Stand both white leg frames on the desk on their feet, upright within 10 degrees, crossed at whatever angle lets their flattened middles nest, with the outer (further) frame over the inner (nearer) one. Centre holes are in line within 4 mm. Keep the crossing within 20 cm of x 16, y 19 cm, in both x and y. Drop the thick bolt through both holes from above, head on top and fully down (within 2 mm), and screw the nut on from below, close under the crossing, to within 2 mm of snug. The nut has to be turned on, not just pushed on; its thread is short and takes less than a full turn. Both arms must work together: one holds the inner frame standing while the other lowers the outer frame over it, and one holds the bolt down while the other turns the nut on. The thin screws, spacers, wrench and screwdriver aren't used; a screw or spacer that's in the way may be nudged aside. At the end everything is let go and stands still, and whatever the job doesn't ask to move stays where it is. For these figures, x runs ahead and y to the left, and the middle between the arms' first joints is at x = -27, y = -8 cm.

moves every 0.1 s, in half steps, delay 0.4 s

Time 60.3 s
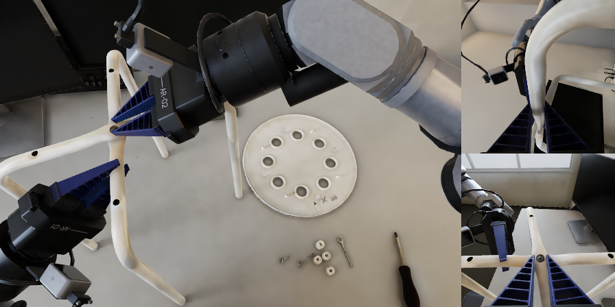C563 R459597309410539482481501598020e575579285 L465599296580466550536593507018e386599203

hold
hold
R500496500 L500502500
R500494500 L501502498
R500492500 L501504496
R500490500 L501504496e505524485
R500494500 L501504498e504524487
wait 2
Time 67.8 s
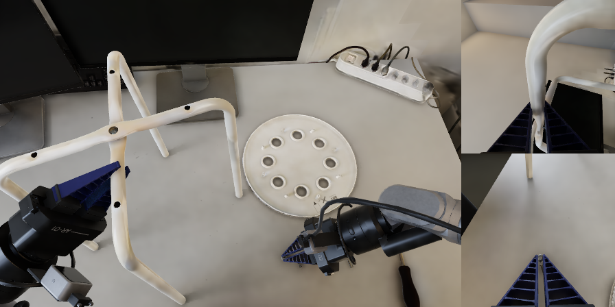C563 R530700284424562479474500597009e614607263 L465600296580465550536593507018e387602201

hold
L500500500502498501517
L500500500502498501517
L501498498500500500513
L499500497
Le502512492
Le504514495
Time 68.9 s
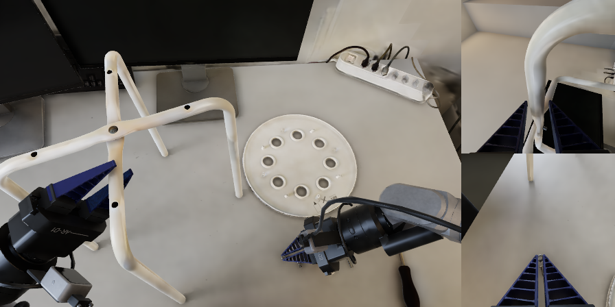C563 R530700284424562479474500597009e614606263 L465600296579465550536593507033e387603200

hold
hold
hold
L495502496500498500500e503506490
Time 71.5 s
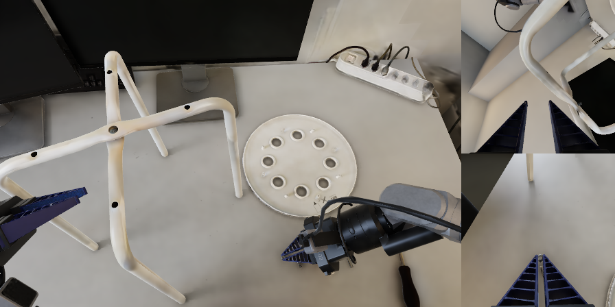C563 R530700284424562479474500597009e614606263 L456593284595505531474566570033e388595195

L488458511522502528500e502470520
L494478504510500509500e502488507
L497494501
hold
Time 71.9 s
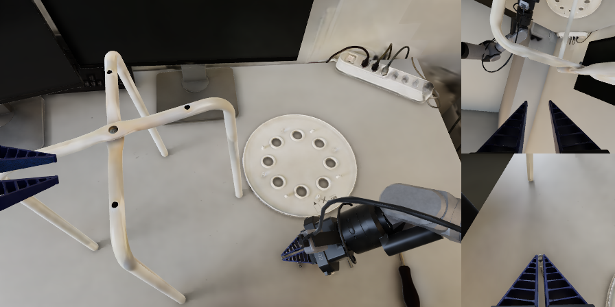C563 R530700284424562479474500597009e614606263 L453583288588537531459525587033e386584204

hold
hold
L506504508499500504500e502492507
L524520524496500513500e505472523
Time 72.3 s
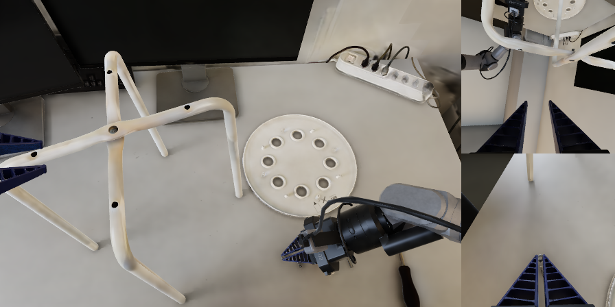C563 R530700284424562479474500597009e614606263 L451579289585542533457516589033e387579208

L543536543494496525500e510448539
L552550553492494537500e521428547
L547554557495490547500e534410545
L525552559500484551500e542406533
L504540554507482549500e549408516
L480524550513480544500e552412496
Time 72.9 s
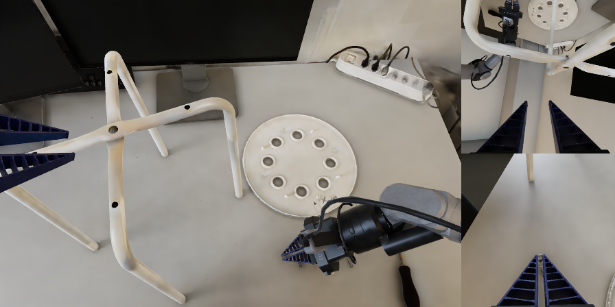C563 R530700284424562479474500597009e614606263 L458586297575557534452512587033e390570213

L473506538512484533500e544434489
L479502520508488521500e528462492
L491500508504496508500e512486495
hold
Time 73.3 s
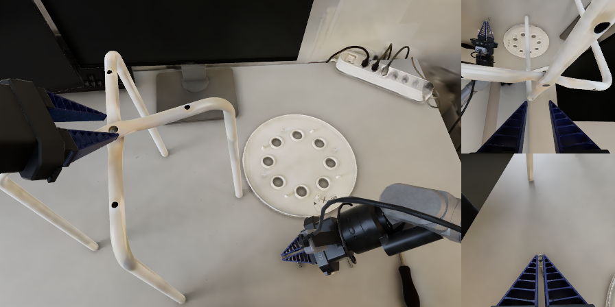C563 R530700284424562479474500597009e614606263 L460594309546577545440490579033e397554218

hold
hold
hold
hold
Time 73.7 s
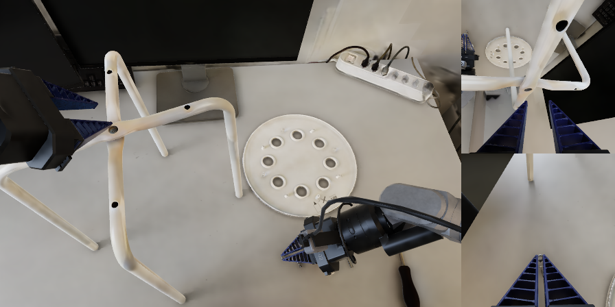C563 R530700284424562479474500597009e614606263 L457595312537579549437482576033e402547216

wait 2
R496496499497502503492e500502500
R483488493485512508492e501506496
R469478486471522512492e502512492
R456466480461530517492e504514489
R449454483451538520492e506516487
R447446487444542524492e505520485
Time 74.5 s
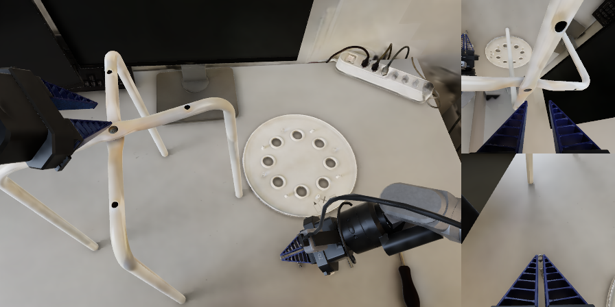C563 R528698284422558479477504597009e614607262 L457594312537579549438482576033e402547216

R451442497441542527492e505522485
R458444505439540526492e505522485
R466446514439538525492e506520483
R473452519444534524492e505518485
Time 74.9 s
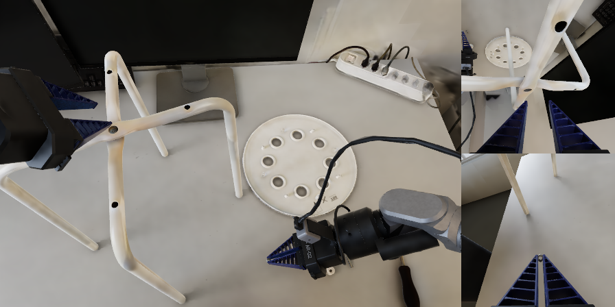C563 R517688281409539485501537593009e615610260 L457594312537579549438482576033e402547216

R483460520453528521492e504516487
R491472516463520515492e504512489
R496484511478512510492e502508492
R499496502492506504492e501504496
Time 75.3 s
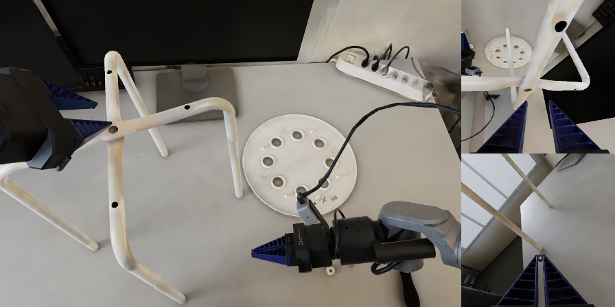C563 R509676285401517501513574566009e616614257 L457594312537579549438482576033e402547216

hold
R501506496
R503506499
R503504499
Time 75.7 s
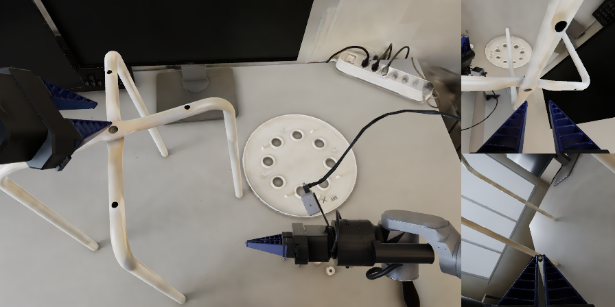C563 R508671287401509508512585551009e616615256 L457594312537579549438482576033e402547216

hold
R494498500497500501492e497502503
R475480500488500511492e487512508
R447454502477502524492e475526513
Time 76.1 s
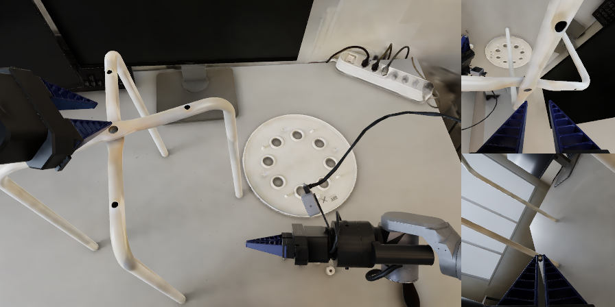C563 R508671287401510509513585551009e616616256 L457594312537579549438482576033e402547216

R425432505470502534492e463540517
R412412507462502545492e449548521
R408396512454502552492e436554521
R408386517446498556492e427556518
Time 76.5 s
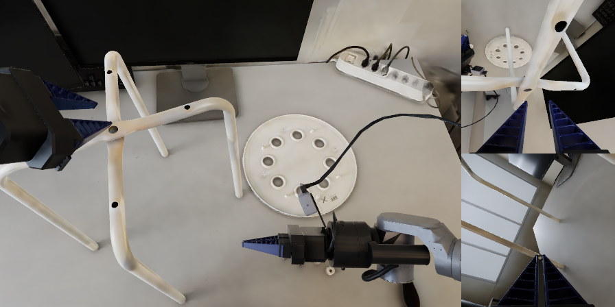C563 R502667287400502509506591542009e613619257 L457594312537579549438482576033e402547216

R415378523442498561492e417556515
R425376530439496564492e408554512
R436386534437494564492e403548507
R447396540438494562492e401542500
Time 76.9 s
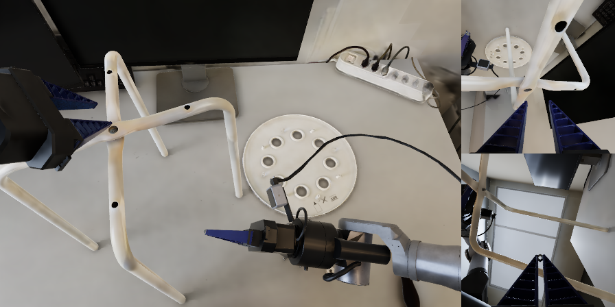C563 R484647289406470515471595508009e601629260 L457594312537579549438482576033e402547216

R458414539439492560492e403536496
R466430540442492557492e404528490
R469448536448492550492e413520489
R473464531454494544492e422514487
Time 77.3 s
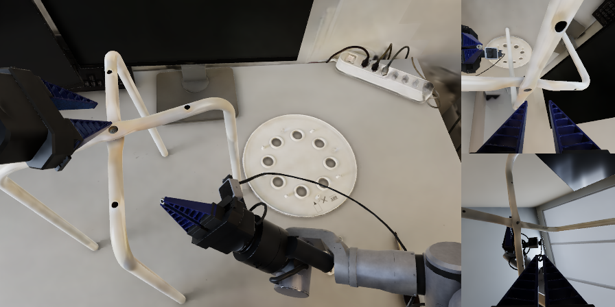C563 R470623297427442535432565466009e582639262 L457594312537579549438482576033e402547216

R478476522464494534492e437508488
R484484516473496525492e457504490
R492490510485498514492e475502494
R497496503494500504492e490500499
